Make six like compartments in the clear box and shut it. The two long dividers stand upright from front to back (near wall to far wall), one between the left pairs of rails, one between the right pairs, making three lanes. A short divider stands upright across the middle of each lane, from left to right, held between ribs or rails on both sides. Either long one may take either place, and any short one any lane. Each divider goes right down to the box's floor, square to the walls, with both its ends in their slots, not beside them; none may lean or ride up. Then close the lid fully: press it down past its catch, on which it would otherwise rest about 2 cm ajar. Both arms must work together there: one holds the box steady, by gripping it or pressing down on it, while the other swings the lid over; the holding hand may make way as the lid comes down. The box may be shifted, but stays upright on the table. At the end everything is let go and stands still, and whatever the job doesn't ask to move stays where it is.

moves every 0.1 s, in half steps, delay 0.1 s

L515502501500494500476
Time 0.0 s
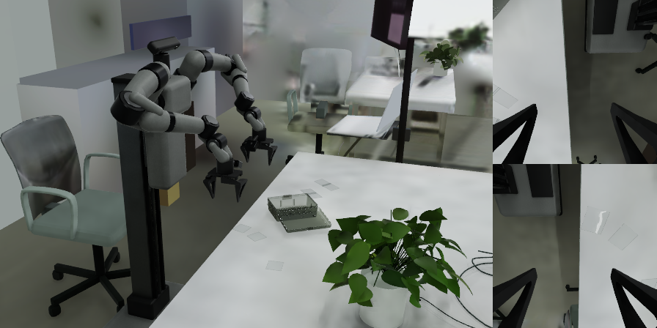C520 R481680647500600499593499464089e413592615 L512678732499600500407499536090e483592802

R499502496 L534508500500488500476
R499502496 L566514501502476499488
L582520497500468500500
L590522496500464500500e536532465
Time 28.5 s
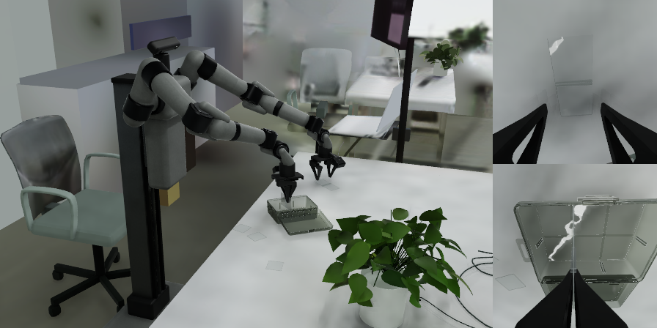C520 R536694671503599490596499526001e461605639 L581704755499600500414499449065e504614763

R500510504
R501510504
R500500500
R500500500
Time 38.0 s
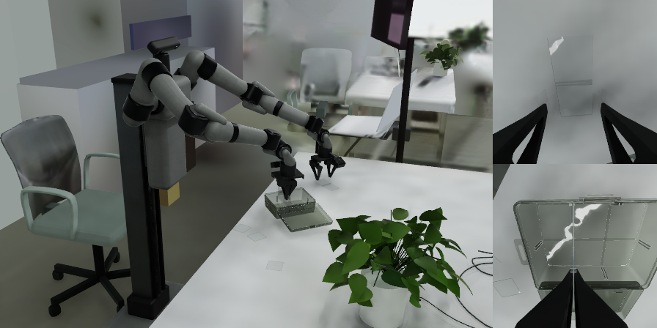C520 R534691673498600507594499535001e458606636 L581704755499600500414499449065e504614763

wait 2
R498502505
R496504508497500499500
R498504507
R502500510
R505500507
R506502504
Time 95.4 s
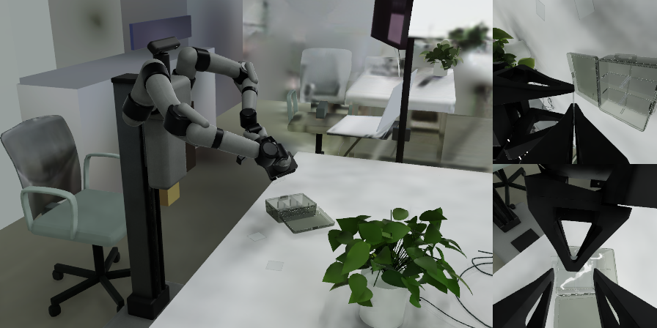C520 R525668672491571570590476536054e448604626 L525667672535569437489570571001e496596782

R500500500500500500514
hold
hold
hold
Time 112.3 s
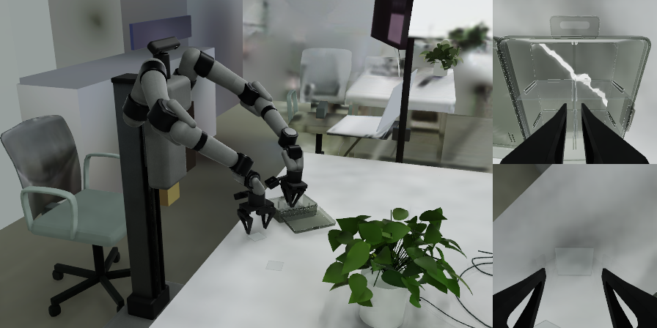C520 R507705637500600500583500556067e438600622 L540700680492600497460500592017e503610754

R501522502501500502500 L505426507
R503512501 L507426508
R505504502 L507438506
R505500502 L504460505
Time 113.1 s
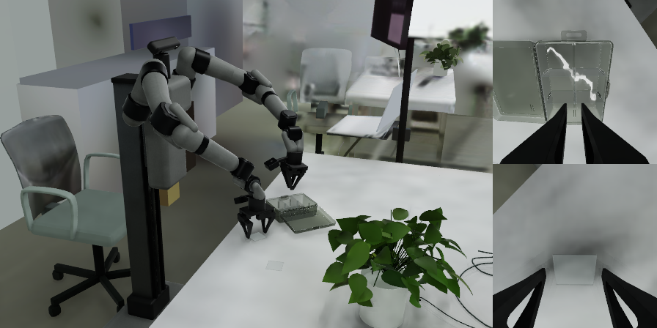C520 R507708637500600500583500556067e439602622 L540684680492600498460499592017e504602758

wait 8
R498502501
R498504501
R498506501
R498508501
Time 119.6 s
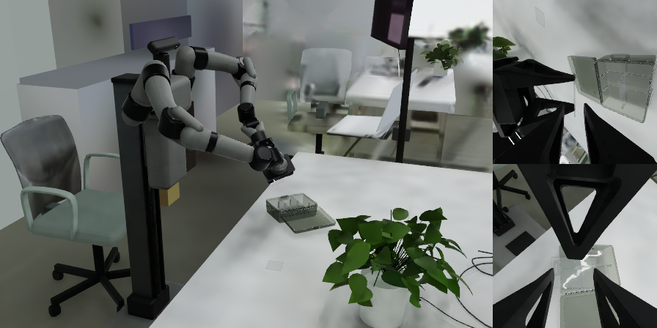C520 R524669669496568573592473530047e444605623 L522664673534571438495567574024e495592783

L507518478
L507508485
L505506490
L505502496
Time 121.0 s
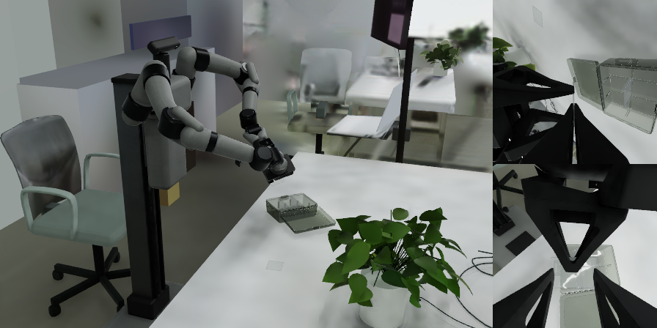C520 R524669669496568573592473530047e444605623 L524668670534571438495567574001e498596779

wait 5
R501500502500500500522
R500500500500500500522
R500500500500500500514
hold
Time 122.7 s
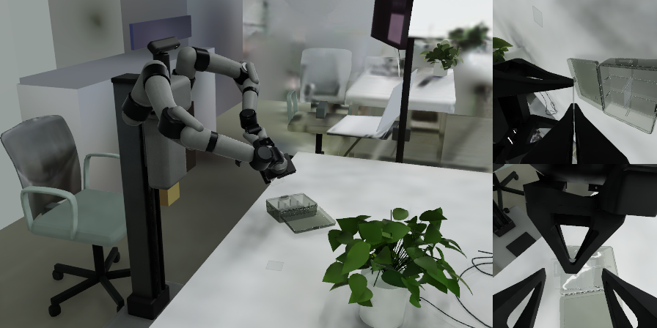C520 R524667669495567574591473531067e444604623 L524668670534571438495567574001e498596779

R503462411495526508500
R498490409491540516500 L508500505506500504499
R496512427492546518500 L519500510512498508499
R493524441492548518500 L541500523521492518499
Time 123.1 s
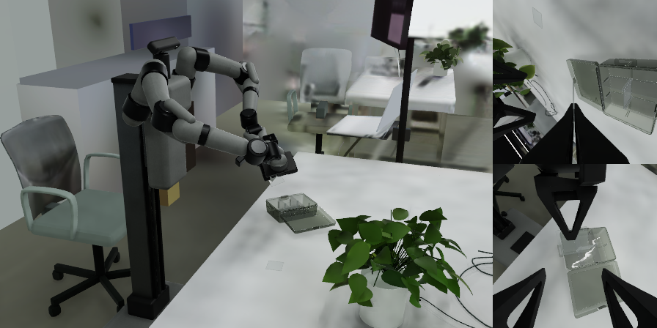C520 R525662654507570571598481509067e438598620 L525668670532573440494565576001e498595779

R493524441492548518500 L553500529531490525500
R495522436489548517500 L559500534533490526500
R498518437488548515500 L554500531531492527500
R497520439491548516500 L549502529532492529500
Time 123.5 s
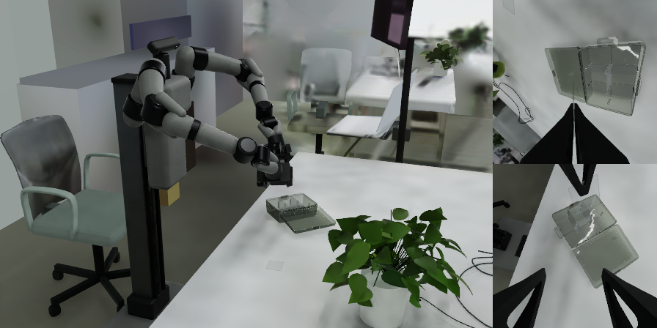C520 R524667643520576562597493477067e432593619 L536669677520589459478544587001e499593776

R494522438492550518500 L551500528532490529500
R494524436492550518500 L548498527532492529500
R492522439491548516500 L548500525532492529500
R492522439489548517500 L545504524529492528500
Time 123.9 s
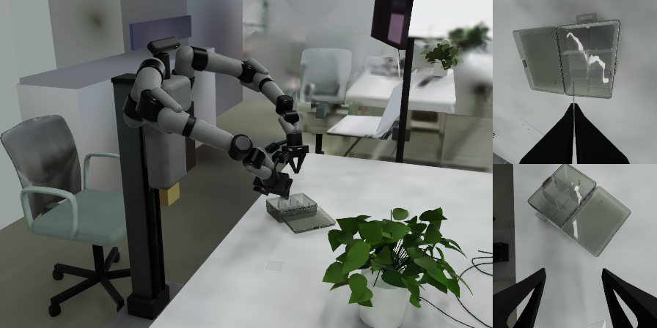C520 R524671632529581551586502448067e430591619 L547669683506598480466521592001e501593769

R493524441490548519500 L540510521527492528500
R494522443492546518500 L519540512518496521500
R495522440492546518500 L503564501509500512500
R496524437490548519500 L490568495504504505500
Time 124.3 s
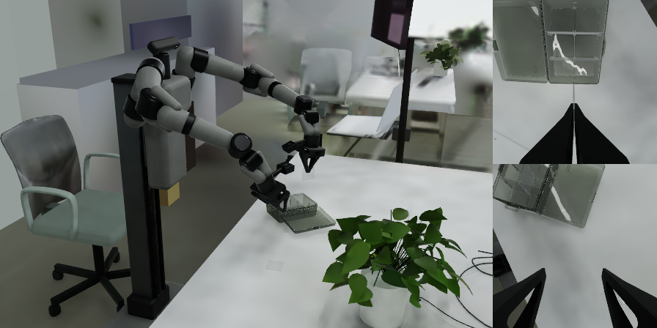C520 R522676620532588535563508423067e430590619 L555673688492600495459501591001e504597758

R499522441491548516500 L492554496
R499524445491548516500 L499530498
R494528443492548518500 L500520500
R492530443492548520500 L499510498
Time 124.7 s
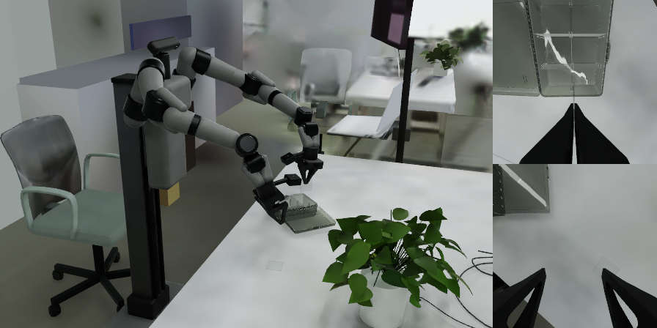C520 R522679608531593518532508406067e435592620 L554682688490599497460499592001e504603756

R493530445492548518500 L497504499
R493530447492546518500
R490532450492546520500
R492548454494542519500
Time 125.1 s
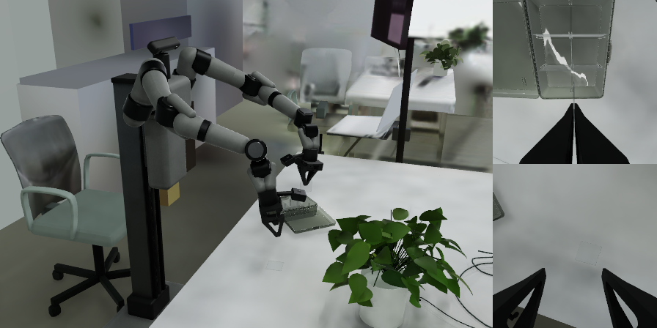C520 R521684593522598501493502400067e445598624 L554683688490599497460499592001e504603755

R493564464495538517500
R493586486498520511500e555556539
R492598507500506506500
R494580513
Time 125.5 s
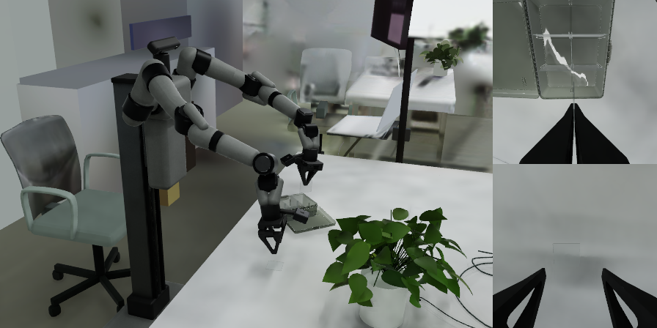C520 R521697587515599495475498403067e456606631 L554683688490599497460499592001e504603755

R493552509
R497522503
R501506502
R498504501
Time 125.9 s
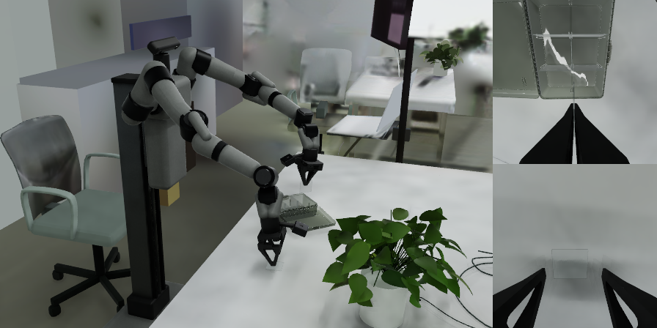C520 R520703589514599495475499403067e458611633 L554683688490599497460499592001e504603755

R497504499
R496504500
R496504500
R497502497
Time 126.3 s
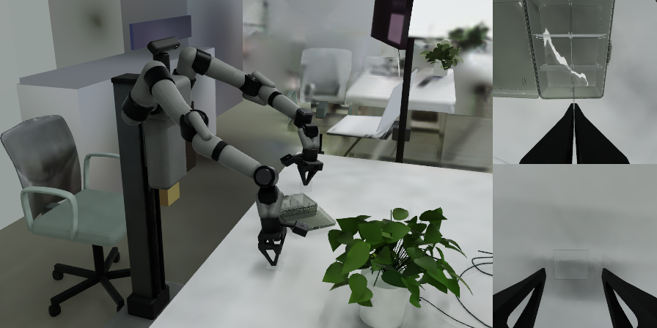C520 R521703589514599496475500403067e458611633 L554683688490599497460499592001e504603755

hold
hold
hold
hold
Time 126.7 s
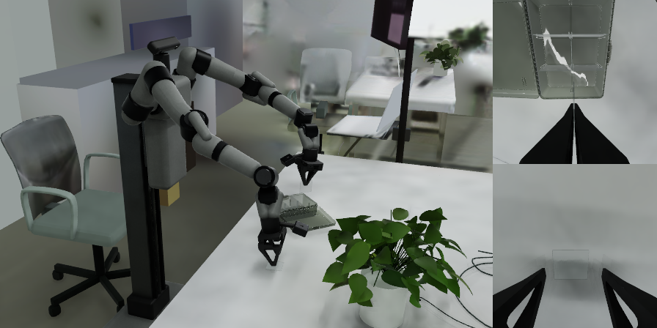C520 R520703589514599495476499403067e458611633 L554683688490599497460499592001e504603755

L497502497
L494504496
L494502496
L493504494499502498500
L492506495
L493506498
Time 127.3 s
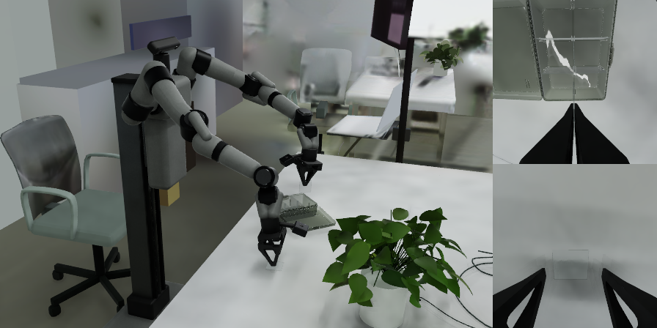C520 R520703589514599496475499403067e458611633 L552684686490599496462500592001e504603755

L498508501
L498512501
L499516503
L497514503
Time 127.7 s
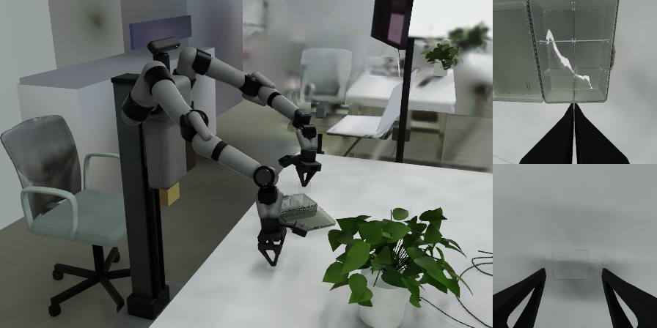C520 R520704589514599496475499403067e458611633 L552684686491599496462501592001e504604755

L498514501
L498514501
L498516501
L498512501
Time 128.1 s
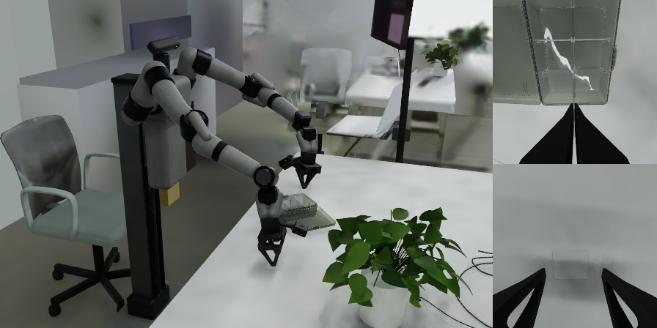C520 R520704589514599496475499403067e458611633 L553687686491600496461500592001e504605755

L497508499
L497504499
L497502499
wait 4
L498506501
L498510501
L498512501501502502499
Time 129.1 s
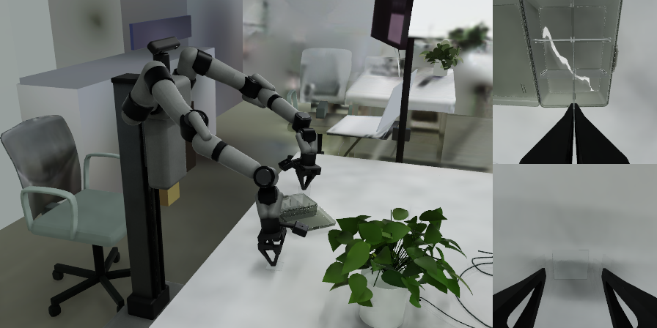C520 R520704589514599496475499403068e458611633 L552688686491600496461500592001e504606755

L498510501
L500508500
L502504499
L504502499
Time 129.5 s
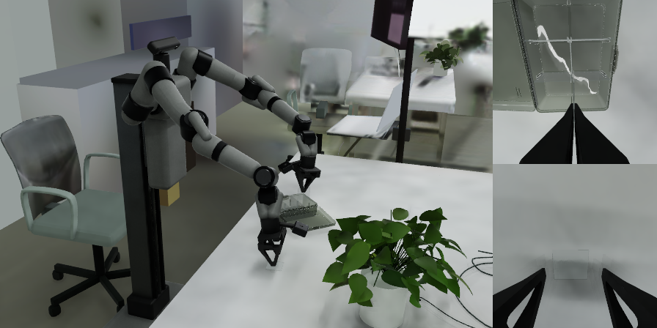C520 R520704589514599496475499403068e458611633 L552690687490599497462499593001e504607754

L504502499
L504502499
L503504497498498501500
L502506499
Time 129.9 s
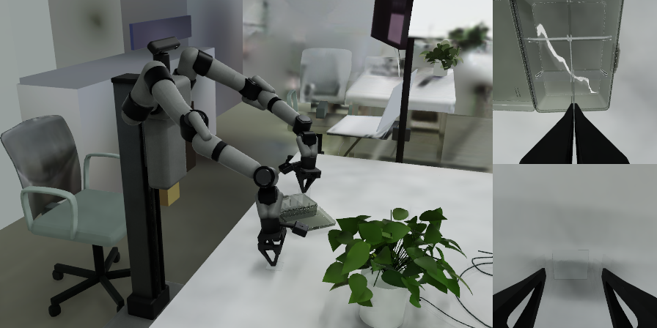C520 R520704589514599496475499403068e458611633 L553691687490599497462499592001e504607753

L500510500
L502508499
L502508499
L501508497
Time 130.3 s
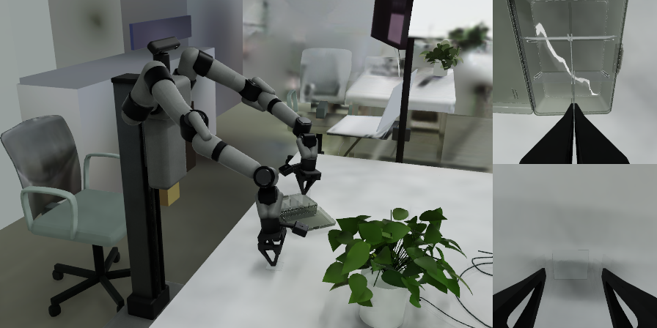C520 R520704589514599496475499403068e458611633 L553693687490599497461499592001e504608753

L501506497
L501506497
L501504497
L501504497
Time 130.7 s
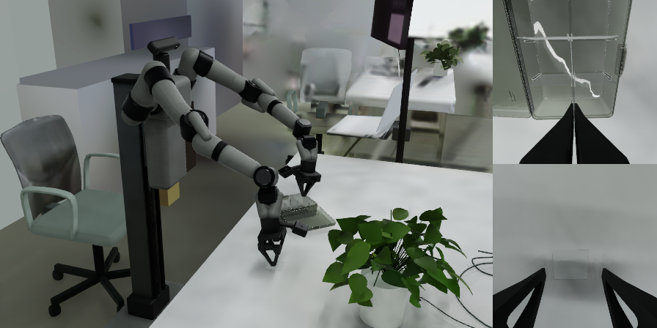C520 R520704589514599496475499403068e458611633 L553694687490599497461499592001e504609752

L502506499500502500500
L502508499500504500500
L501504497
L500502496497502499500
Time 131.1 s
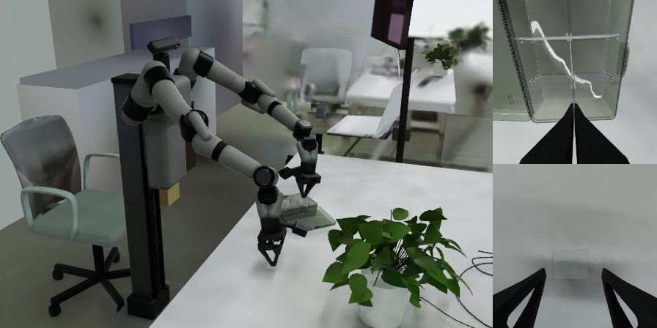C520 R520704589514599496475499403068e458611633 L553696687490599497463499593001e504610752

L500504496
L500508500
L499508498
L499508498
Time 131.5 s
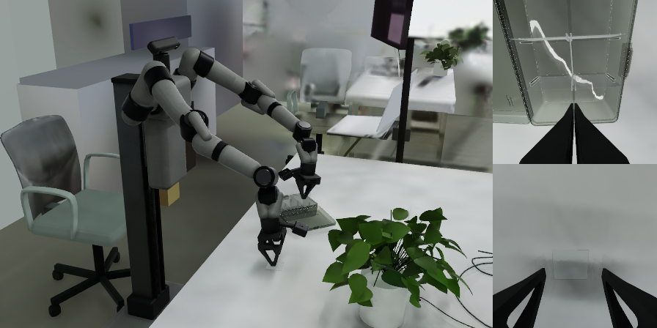C520 R520704589514599496475499403068e458611633 L553697687491600497464500593001e504611751

L499506496
L499506496
L499508496
L499508496
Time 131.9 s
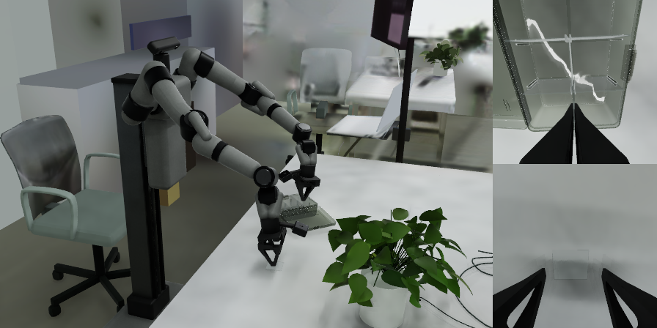C520 R520704589514599496475499403068e458611633 L552699687491600497464500593001e504612751

L501508497
L501508497500498500499
L501508497
L501506497498498501499
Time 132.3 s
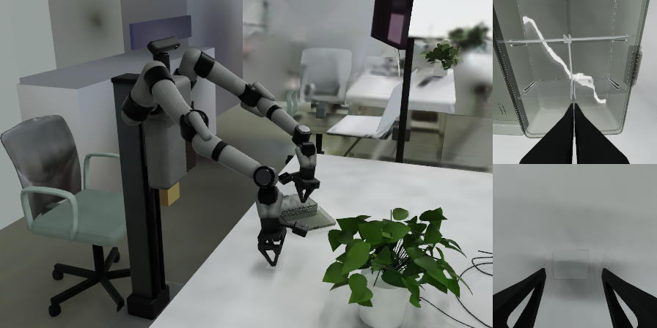C520 R520704589514599496475499403068e458611633 L552701686491600497464499593001e504613750

L501506497
L503504497
L503504497
hold
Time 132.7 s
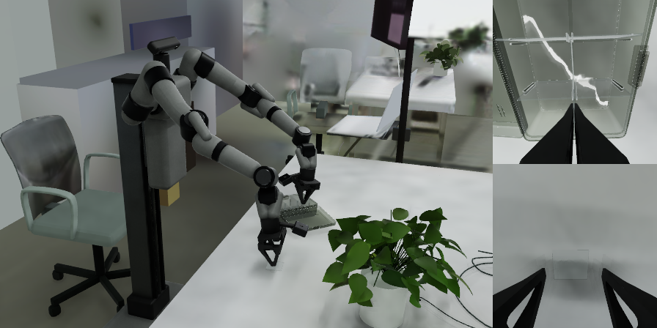C520 R520704589514599496475499403068e458611633 L552702686491600496463500593001e504613750

hold
L500500500
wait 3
R504508505 L500500500500500500520
R505518509499500503500 L500500500500500500520
R504524511 L500486500500500500514
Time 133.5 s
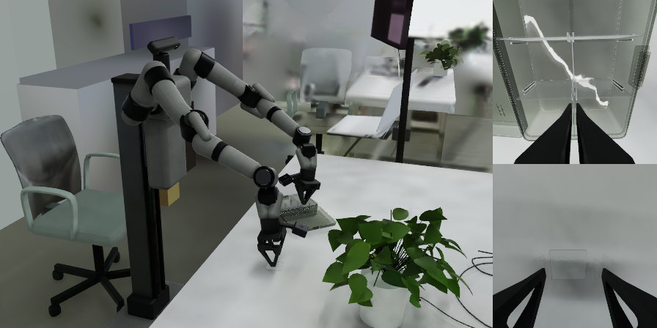C520 R520704588514599494475498403068e459611634 L552702686491599496463500593012e504613750

R504526518 L502470499
R502516510 L501442497
R500506504 L507422506
R502500506 L510424509
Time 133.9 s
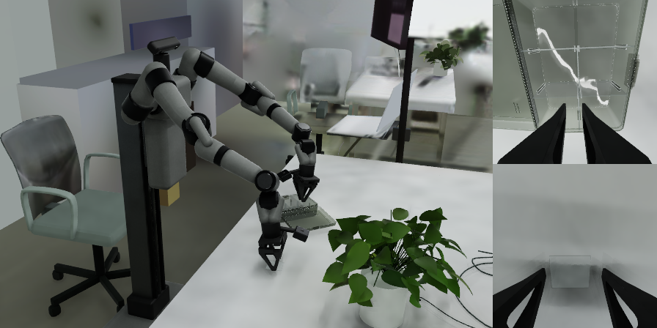C520 R521708589513599494475498403068e460614635 L551693684490599495464502593019e504610752

R504498505 L508436510
R504498505 L501458508
R504498505 L501474508
R504498505 L500488506
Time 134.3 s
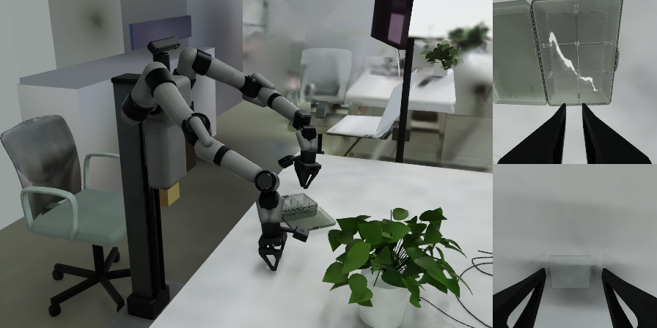C520 R521708589513599495475498403068e460614635 L552684684491599494464502593019e504604755

L500496506
L500496504
L500496504
L500496504
L500496504
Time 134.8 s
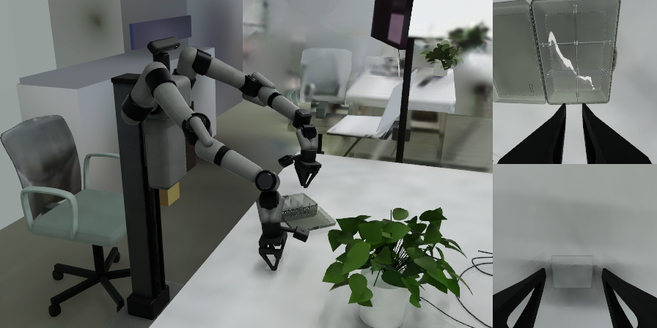C520 R521708589513599495475498403068e460614635 L552684685491599495464501593019e504604755

L499498503
hold
hold
hold
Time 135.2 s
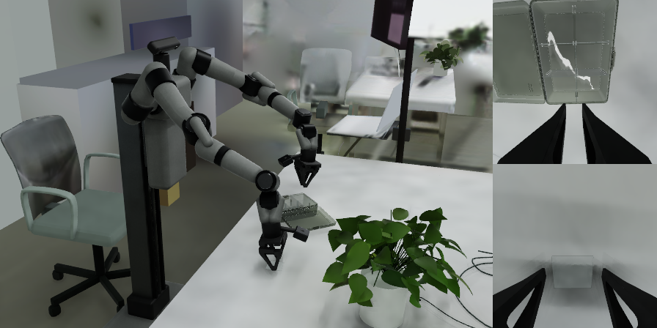C520 R521708589513599495475498403068e460614635 L552683685491599495463501593019e504604755

hold
R497504499
R497506499
R499508498
R497510499502500499500
R499510503
R501504504
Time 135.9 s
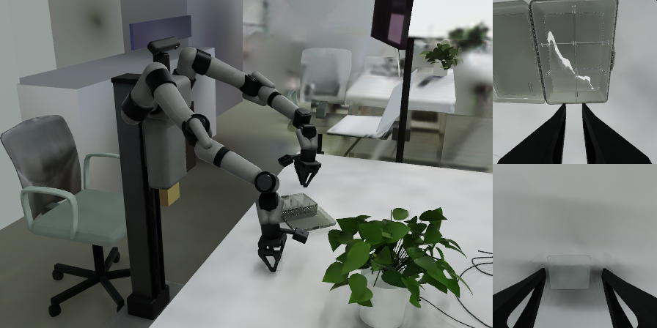C520 R520709589513599495475498403068e460615635 L552683685491599495463501593019e504604755

hold
hold
hold
R500502500
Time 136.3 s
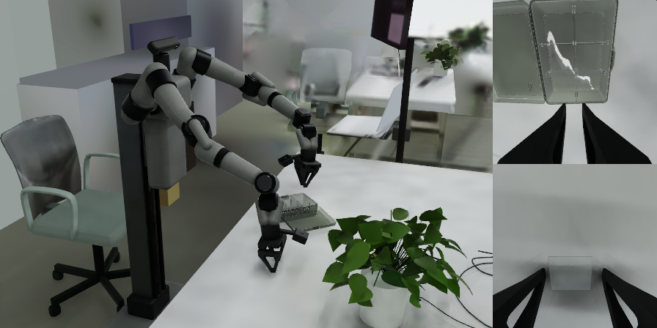C520 R520709589513599496475499403068e460615635 L552683685491599495463501593019e504604755

R500504500
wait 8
R498504501500500500475
R498504501500500500475
R497502497500500500486
R497502497
